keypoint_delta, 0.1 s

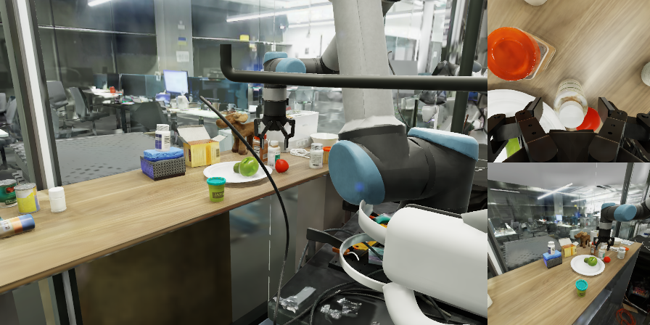R 103 263 1146, 0 100 1, 99 0 -12, 67. Camera 343, 0 27 96, 100 0 0

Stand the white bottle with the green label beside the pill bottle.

R500514500504500498495500499
